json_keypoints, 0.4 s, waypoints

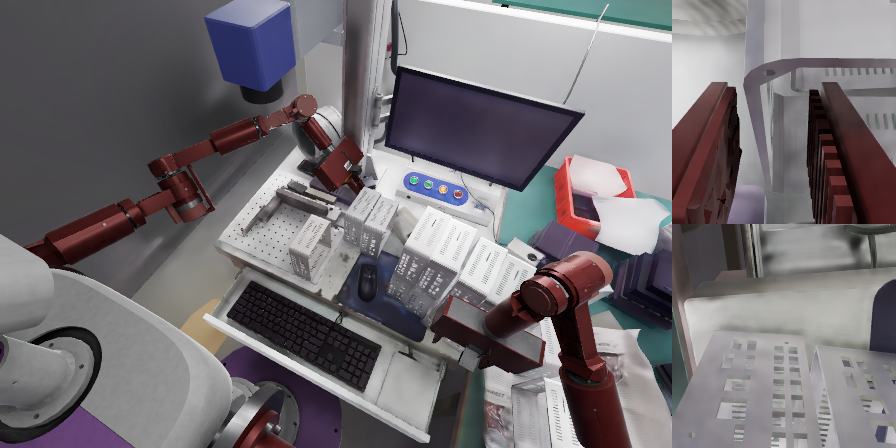R 321 -418 126, -1 2 -100, 7 100 2, 92. L 660 -54 101, -6 -71 -70, -100 7 1, 16. Camera 75 -249 789, 52 25 -81, 44 -90 0
{"right": {"points": [321.9, -420.7, 246.3, 316.8, -473.9, 125.1, 324.6, -362.2, 127.5]}, "left": {"points": [666.5, 30.9, 185.6, 641.8, -53.0, 101.4, 677.8, -55.5, 101.1]}}

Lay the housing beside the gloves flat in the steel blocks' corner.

{"left": {"points": [658.2, 50.3, 231.5, 655.5, -43.7, 156.0, 679.6, -41.3, 156.0]}}
